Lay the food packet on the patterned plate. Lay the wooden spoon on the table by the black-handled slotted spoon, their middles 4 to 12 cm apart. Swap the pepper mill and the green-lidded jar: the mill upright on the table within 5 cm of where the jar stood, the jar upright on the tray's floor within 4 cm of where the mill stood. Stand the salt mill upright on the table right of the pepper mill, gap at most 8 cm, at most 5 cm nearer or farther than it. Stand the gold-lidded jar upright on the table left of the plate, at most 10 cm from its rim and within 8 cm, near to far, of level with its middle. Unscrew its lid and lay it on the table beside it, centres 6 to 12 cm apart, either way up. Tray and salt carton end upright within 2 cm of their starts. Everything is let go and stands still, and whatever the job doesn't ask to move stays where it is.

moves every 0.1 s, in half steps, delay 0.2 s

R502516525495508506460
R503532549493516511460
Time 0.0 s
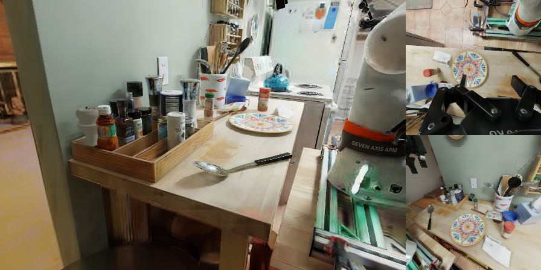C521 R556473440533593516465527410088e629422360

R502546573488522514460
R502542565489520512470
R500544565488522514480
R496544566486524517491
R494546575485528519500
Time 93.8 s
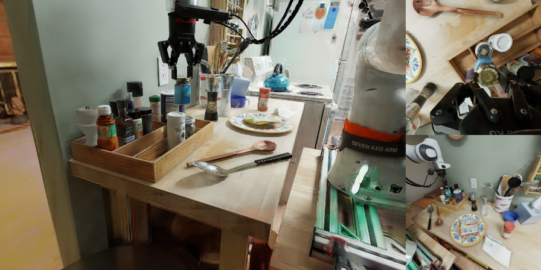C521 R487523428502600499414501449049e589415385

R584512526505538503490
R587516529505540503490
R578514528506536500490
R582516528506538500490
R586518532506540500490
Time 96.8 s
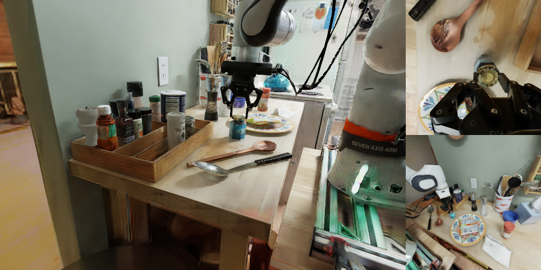C521 R532555442500600499403500526049e598414384

R504512507
R506512506
R506512505
R506512505
R505512503
R505512503
R505512503
R505512503
R505512503
R505512503499452498490
R505512503499404498490
R505512503499364498490
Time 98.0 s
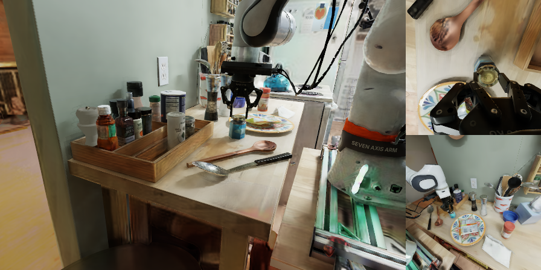C521 R532555443500600501403500522049e599414384

R507512502499346498490
R506512500501336496490
R506512500501330496490
R508512499501328497490
R508512499499328498490
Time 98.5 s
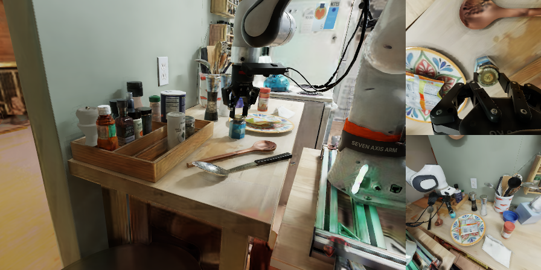C521 R531555444499600501421500439049e600414386

R510512499499326498490
R510512497499324496490
R511498496499370496490
R511484496499416496490
R513462494499456496490
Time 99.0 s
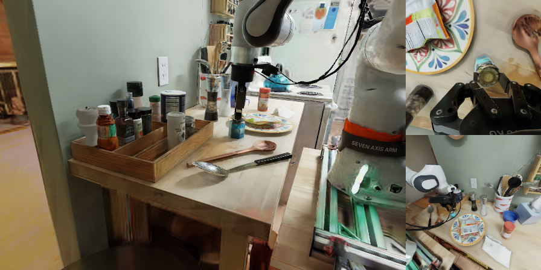C521 R531555445498600502506502400049e602414388

R510440493497478497490
R506440494497488499490
R501444496499492503490
R501456496499492503490
R501466497499494503490
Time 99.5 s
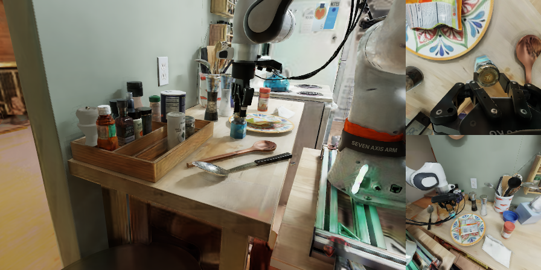C521 R532552445500600501522501402049e605414388

R501472497498494501490
R501474497500494500490
R500476500
R500480500
R500488500
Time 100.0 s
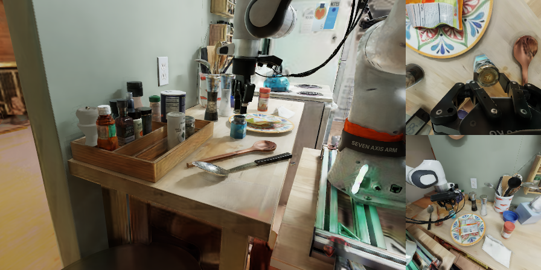C521 R532549444500600501524501403049e608415387

hold
hold
R500506500
R500506500
R500506500
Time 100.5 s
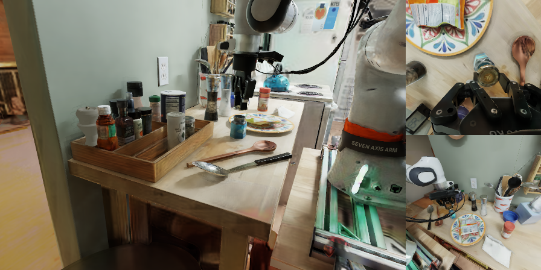C521 R532547444499600501525501403049e610415386

R503506501
R503508501
R503506501
R500506500
R498504501
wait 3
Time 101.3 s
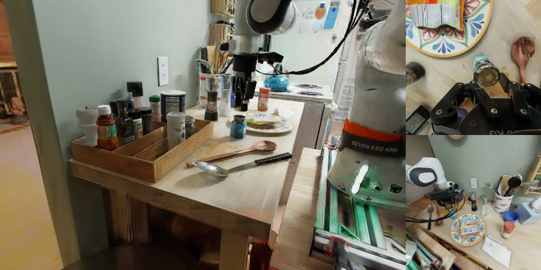C521 R532548444500600501525501403049e610415386

R496500501
R496500501
R496500501
hold
hold
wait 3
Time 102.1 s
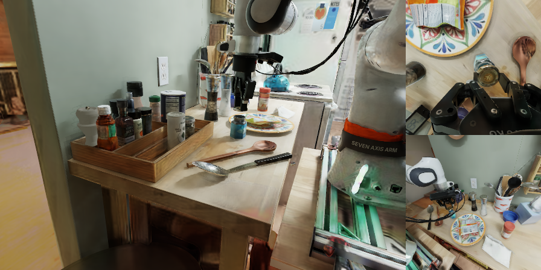C521 R532548445500600501525501403049e609415386

R484492476
R468484451
R457480438
R450474421
R450470415
R455468418494502502490
R472502438492504502490
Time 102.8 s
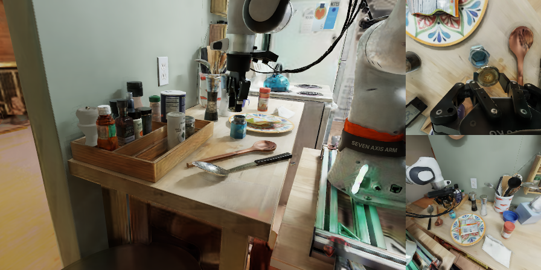C521 R524546436500600504527504404049e608414385

R487538458492504501490
R498558473494506500490
R499582484494506500490
R498592488496504499490
R499590490496504499490
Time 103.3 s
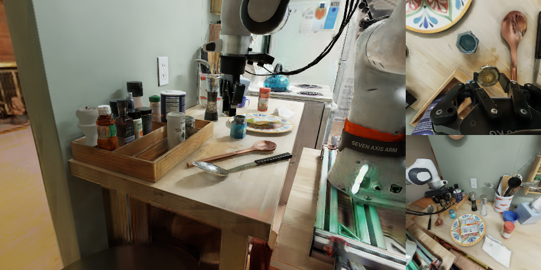C521 R521551429499600503528503404049e604414386

R498568494
R499558496
R497548497
R497542499
R497536499
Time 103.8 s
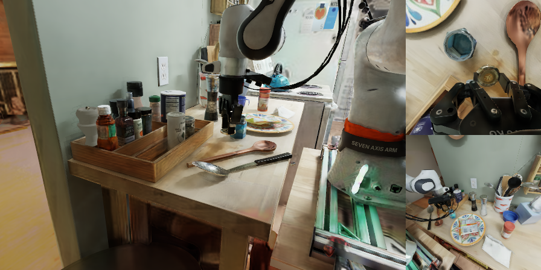C521 R521564428500600502526502404049e591415389

R499532498
R498526501
R498522501
R498520501
R498520501
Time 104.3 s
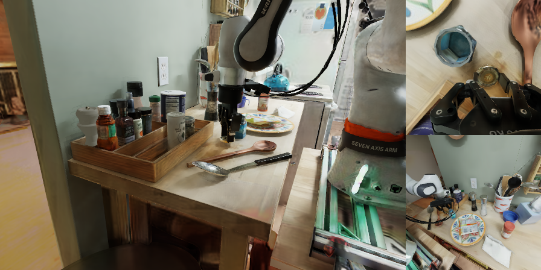C521 R521570428500600502526502404049e584416391

R496516501
R496512501
R496506501
R496502501
R494500502
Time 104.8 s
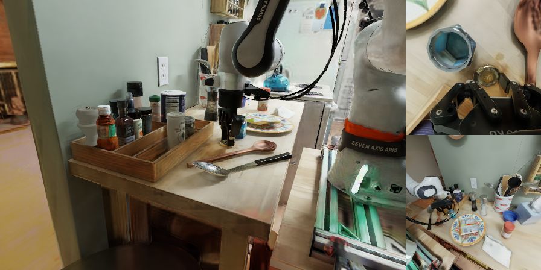C521 R521573428500600502527502404049e580417391

R494498502
R494498502
hold
hold
hold
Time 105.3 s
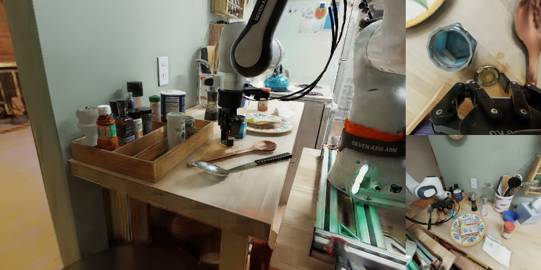C521 R520573428499600501526501403049e580417392

hold
R502500499500500500514
R502498499500500500514
R502498499500500500514
R502498499500500500507
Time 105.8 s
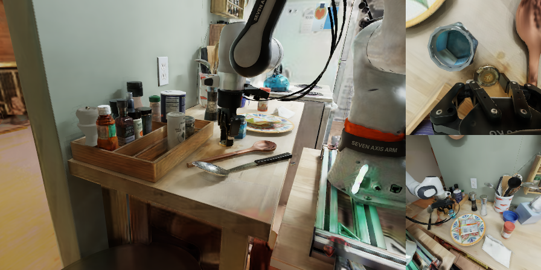C521 R520573428500600501526501403059e580417391

R502450499
R502402499
R502356499
R504324499
R510358499
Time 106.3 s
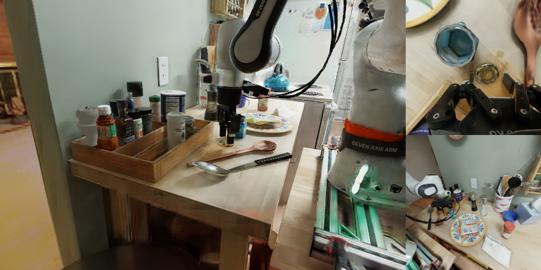C521 R519563428501600500527500404062e590416390

R522358495
R532360490
R545350482504504499500
R552336479506504500500
R546378487508504499500
